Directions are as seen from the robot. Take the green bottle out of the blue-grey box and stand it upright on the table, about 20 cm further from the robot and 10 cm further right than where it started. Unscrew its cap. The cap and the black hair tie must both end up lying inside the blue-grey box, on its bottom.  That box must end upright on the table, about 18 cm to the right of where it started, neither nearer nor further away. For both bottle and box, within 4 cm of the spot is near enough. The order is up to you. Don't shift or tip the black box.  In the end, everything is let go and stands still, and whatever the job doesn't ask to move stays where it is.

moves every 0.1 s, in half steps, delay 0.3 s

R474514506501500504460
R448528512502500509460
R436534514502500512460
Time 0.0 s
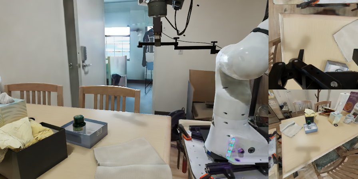C513 R526499425506600501482502402088e633439381

R425542515500500513460
R416544514500500513466
R411546514499500514476
R428536510499500511487
R426536511497502513500
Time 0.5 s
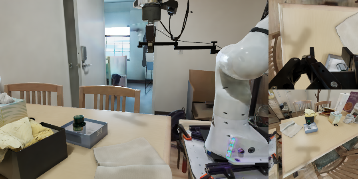C513 R517503427501600503483503401049e629437383

R421536511499502514500
R412540513498502517500
R430536509499502514500
R428538510497502513500
R422538512499502514500
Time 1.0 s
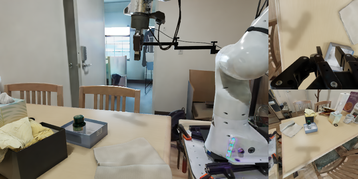C513 R503510430493600504484503401031e620432386

R413542514500502516500
R428536510499502511500
R426538511499502511500
R419536515499500514500
R409538518498500517500
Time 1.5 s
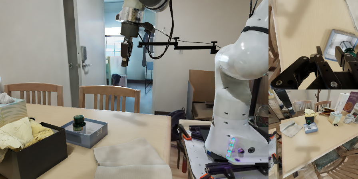C513 R490518433484599505484502401031e611429389

R425530515499500514500
R421532518499498511500
R416530520500498513500
R405534523501496514500
R420528522502496512500
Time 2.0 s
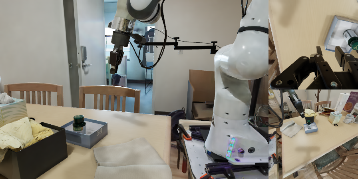C513 R477525435476597505483501402031e600426393

R415532523502496512500
R411534524500496513500
R402536526501496514500
R418530523502496512500
R415534526505496512500
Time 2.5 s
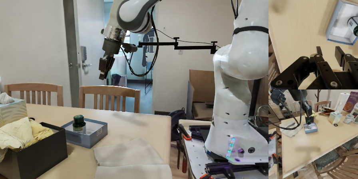C513 R464532437469595506483501402031e587426395

R409534525503496513500
R402536529504496515500
R417532524505496512500
R413534527505496512500
R408536526504496515500
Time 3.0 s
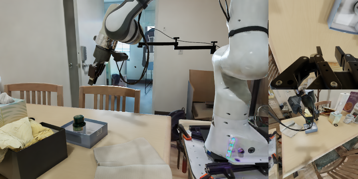C513 R451539440461592506483499401031e572428397

R399538526506496516500
R414532524505496512500
R412536525505496512500
R409536531504498515500
R401538534506498516500
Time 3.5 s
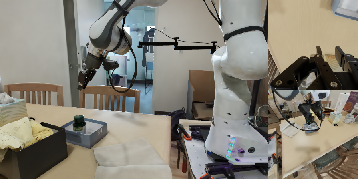C513 R437546442454588507484499401031e558432398

R416532530504498515500
R412536531504496515500
R406536530504496515500
R397538532504496517500
R413530530504498515500
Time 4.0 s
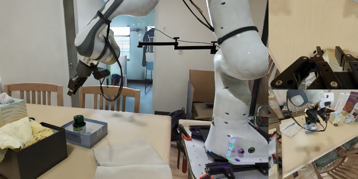C513 R424553445447585508484500401031e544439401

R410534530503498516500
R406536530504498517500
R397538532502498519500
R412532531503500516500
R410534532503500516500
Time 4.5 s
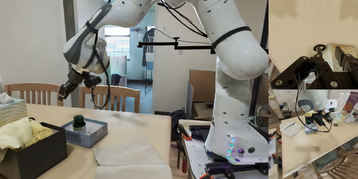C513 R411560448441581509485500401031e534448407

R404534532504500517500
R396536531504498520500
R410530530504498517500
R411534534504500517500
R405534536504500517500
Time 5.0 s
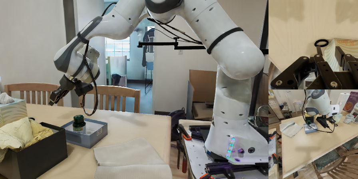C513 R397566450435576509486499401031e526460413

R400534536507498518500
R410530532506498516500
R417528532506500513500
R423524527505500509500
R430520521505498506500
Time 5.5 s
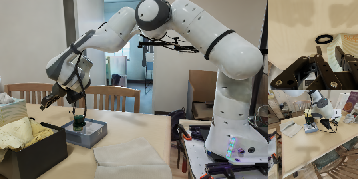C513 R384573453430571509486498401031e518475417

R436516514
R444512510
R451510509
R458508509
R464508509
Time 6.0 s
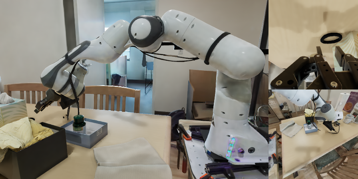C513 R374578457428568510486500401031e513488416

R465508508
R467508507
R471506506
R475502505
R481500502
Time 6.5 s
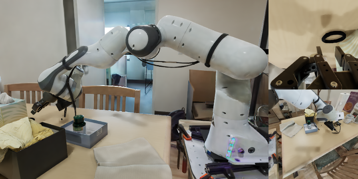C513 R370580458427568510486500401031e511494414

R484498503
R487498503
R490500503
R491500502
R494502502
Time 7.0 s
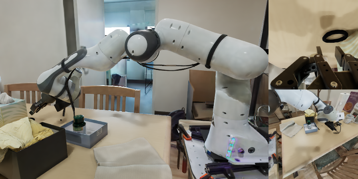C513 R367581458427567510486501401031e511498414

hold
hold
hold
hold
hold
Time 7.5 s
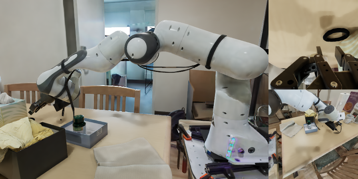C513 R366581458427567510487500401031e510500413

hold
R498512501
R497522503499496498500
R493530504499496496500
R492532506500496497500
R491526508500496497500
R489522506
R488518505500496500500
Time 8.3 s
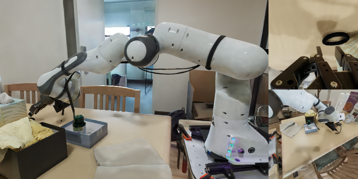C513 R366584458428569508489500401031e510502414

R488518505
R491516505
R491512505
R494506505
R495502504
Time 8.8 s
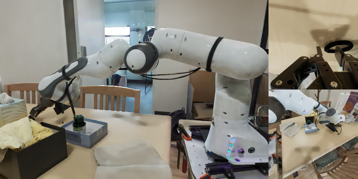C513 R365588459429570507491500400031e510508414

R497500503
hold
hold
hold
hold
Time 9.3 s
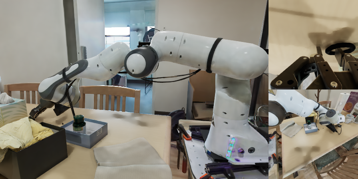C513 R364589459428570506491500400031e510512414

hold
hold
hold
R500500500499498498470
R500500500499498498470
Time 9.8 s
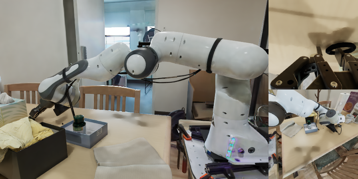C513 R364589459428569507491500400031e510512414

R501500502500498500473
R503502503500500500483
R503502503500500500493
R503502503500500500493
R503502503500500500493
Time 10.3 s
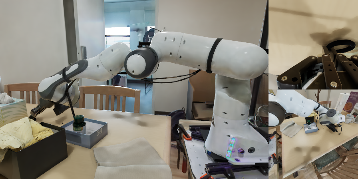C513 R364589459428570506492500400008e510512414

R503502503
R503502503
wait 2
R520472499500502497493
R536440496
R573418479494510484493
R604400456489516470493
R622408441486520465493
R636428435485522460493
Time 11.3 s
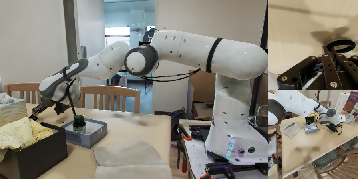C513 R365587461429570507490500400008e511508414

R647452439485524463493
R625470457489520470493
R622474459490520472493
R619472459489520470493
R621464452489522470493
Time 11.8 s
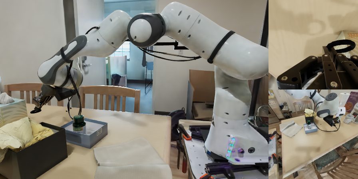C513 R378575452442581508482497402008e513481406

R599462460489518478493
R601458456489518478493
R605460455488518476493
R613458451488520473493
R592462458491518479493
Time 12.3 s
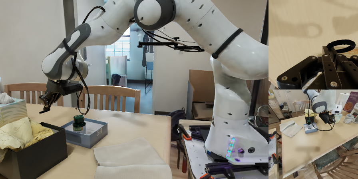C513 R393573446456589509472496404008e517468398

R595460455489518480493
R601462453488520479493
R610462448487522475493
R591464456489518480493
R593468452489518480493
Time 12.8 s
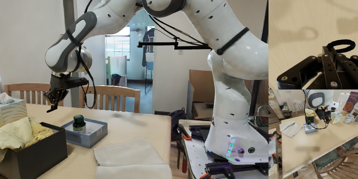C513 R406569440470595508463497407008e523458392

R599476450488518479493
R603482449488520476493
R588482456490518482493
R579482458491516486493
R572484462493514488493
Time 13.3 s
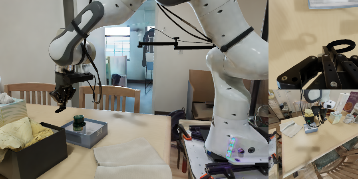C513 R420567433485599506455498411008e528452388

R569486464492512491493
R561486468494510492493
R554484471494510492493
R548484473493510495493
R544482474495508497493
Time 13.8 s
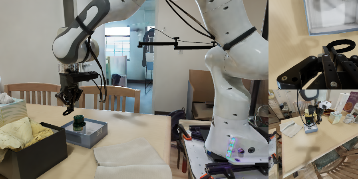C513 R430568428495600504449500414008e532448386

R542482476495508497493
R542482476495508497493
R541482477495508497493
R535482479495508497493
R529480482496506498493
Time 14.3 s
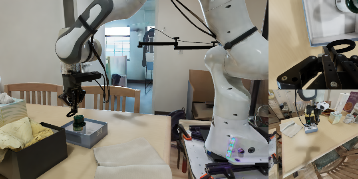C513 R435568426499600502447501415007e534447386

R524480485496506498493
R521480485497506500493
R521480485497506500493
R520480486496504501493
R518482488
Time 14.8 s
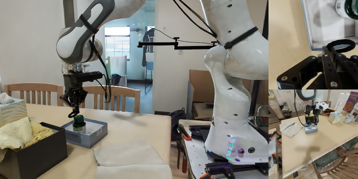C513 R437569425500600502446502416007e535446386

R514486491
R509494495
R503500497
hold
R496504501
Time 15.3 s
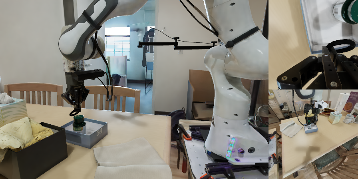C513 R439566423500600500444500417007e538443386

R494504502
R494504502
R494504502
R494504502
R494504502
R494504502
R494504502
R494532499
R493554498
R492560496
R493564495
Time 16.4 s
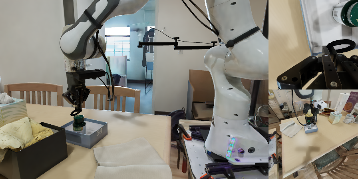C513 R440566423500600500444500417007e538443386

R493558495
R493550498
R494540499
R494532499
R494526499
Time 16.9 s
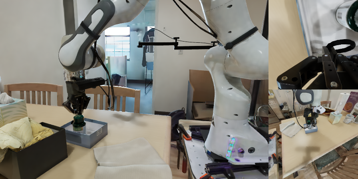C513 R441576422502600501444502417007e534447384

R494522499
R494522499495498504493
R494522499495498504493
R493520501495496504493
R493514501497496505493
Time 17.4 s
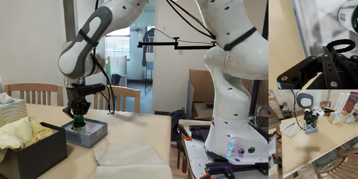C513 R441582421502600502443502418007e531449384

R491508502497496505493
R492504499497496505493
R493502501495496504493
R493502501495496504493
R494502502
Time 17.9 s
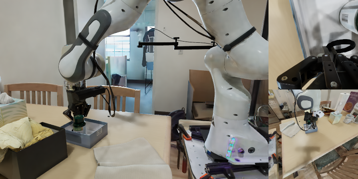C513 R441584421502600502443503418007e530451384

R496500501
hold
R497498497
R497498497
hold
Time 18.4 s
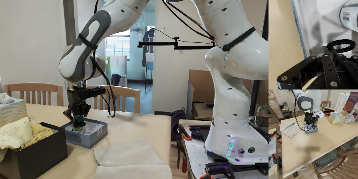C513 R440585422500600500444500417007e530451385

hold
hold
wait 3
R502494499500500500533
R500490497500500500533
R499458496500500500531
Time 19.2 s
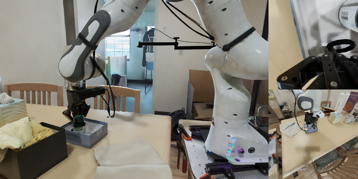C513 R440584421500600500444500417007e530451385

R501428494500500500522
R505390491500500497512
R515364487
R534366459501502494500
R548378432501504494500
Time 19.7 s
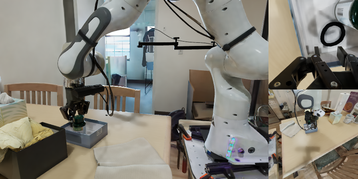C513 R438580421498600500445499417040e532449385

R557422425502504493500
R562462431502506493500
R559490449503506495500
R555502466505506493500
R546504478505504493500
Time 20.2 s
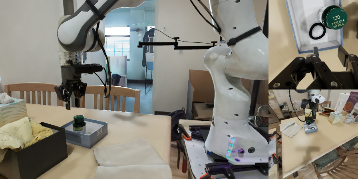C513 R438558413497600498446497416041e543440386

R537502482505504496500
R533498483505504496500
R531498485504504499500
R530498483504504499500
R529498484504504499500
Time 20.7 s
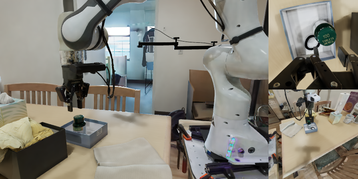C513 R443558406499600498446498416041e547437385

R525498490504504499500
R522500495504504499500
R520500499506504501500
R520500499506506501500
R520500499504506499500
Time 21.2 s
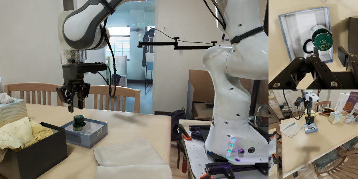C513 R445557403500600498446498416041e549436385

R520500499504504499500
R516500500
R511500501
R506500501
hold
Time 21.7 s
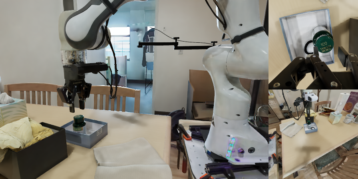C513 R446558403500600499445499417041e550435385

hold
hold
hold
hold
hold
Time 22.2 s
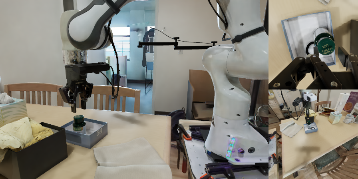C513 R448557403500600500444500417041e551435385

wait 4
R498516501502500499521
R497530500502500499521
R497540500502500499519
R497544500500500500509
R497542497
R498538494
R498532494
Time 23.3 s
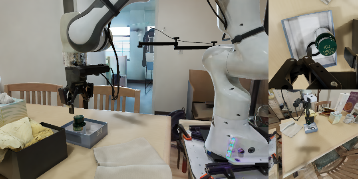C513 R448560403500600501444501417062e550435384

R498530494
R498528494
R498526494
R497520497
R497516497
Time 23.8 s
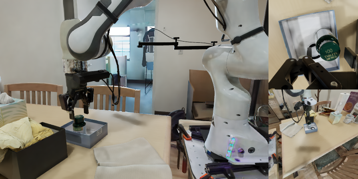C513 R448565403500600502444502417063e547437383

R497512497
R497510497
R497510497
R499508498
R498506501
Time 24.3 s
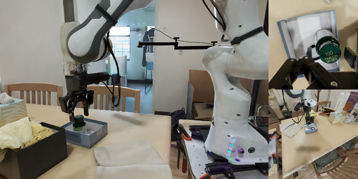C513 R448567403500600502443502418063e546438383

hold
hold
hold
hold
hold
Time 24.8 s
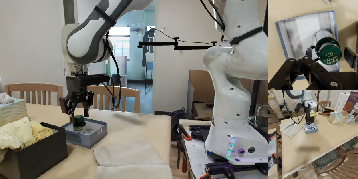C513 R448568403500600500444500417063e546438383

hold
R498498501500500500460
R500498500500500500460
R500498500500500500460
R498498501500500500460
R500498500500500500461
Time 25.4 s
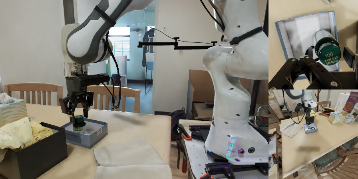C513 R448568403500600500444500417054e546438383

R500498500500500500461
R500498500500500500461
hold
hold
hold
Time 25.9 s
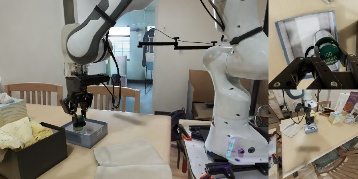C513 R448568403500600500444500417040e546438383

hold
R500466503500506500490
R501432507500510500490
R483400524502526499490
R475378539500538497490
R458402550502542496490
R446440557503542495490
R437476559504540492490
R430504560504538492490
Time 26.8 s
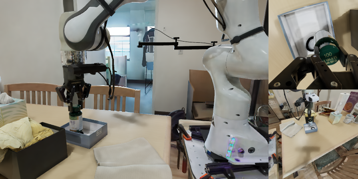C513 R443555406497600499436497423040e548437385

R420520558504538492490
R416524558504538492490
R412524557502538490490
R411520555501538492490
R411516555502538493490
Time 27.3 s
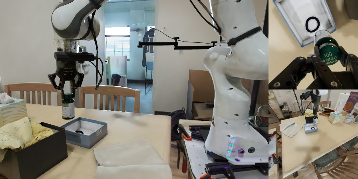C513 R431549417497600499421497439040e541441386

R409520554502538493490
R411524552501538494490
R410528551501538494490
R423548542501538494490
R439562529501536494490
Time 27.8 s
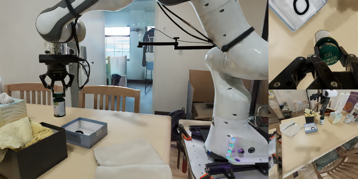C513 R417551429497600500409497458040e528453388

R453568518502532493490
R464562509501526494490
R473546504501522494490
R482536500499516496490
R489528496499510496490
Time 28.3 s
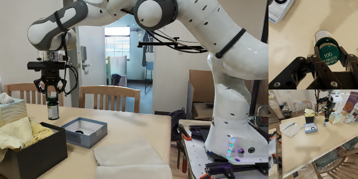C513 R406559437498600500403498476040e517467393

R495524494499508496490
R496522493499508496490
R496522493499508496490
R496524493499506496490
R496524493500506497490
